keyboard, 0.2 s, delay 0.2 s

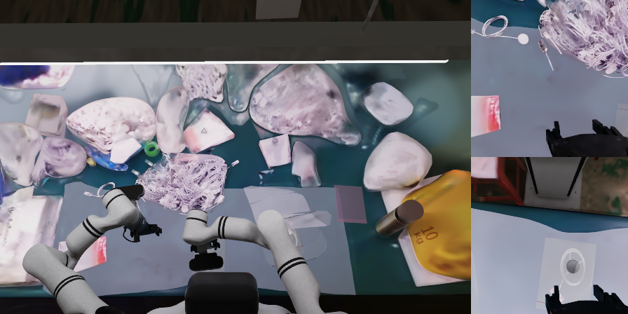R -108 1221 236, 0 100 0, -99 0 -13, 64. L -303 1158 272, 0 100 0, 99 0 14, 63. Camera 1283, 0 90 44, 100 0 0

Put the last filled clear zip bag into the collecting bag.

R> d1 f2 s3
